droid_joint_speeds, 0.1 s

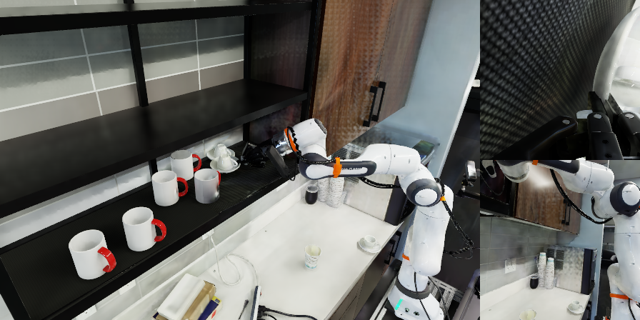R joints 21 3 12 -86 -3 148 80, 641 414 699, 72 46 -52, 31 45 83, 5. Camera -101 1219 1307, 59 -65 -48, -73 -68 0

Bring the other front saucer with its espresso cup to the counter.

[0.01, -0.01, -0.01, -0.02, -0.02, 0.01, 0.01, 1.00]
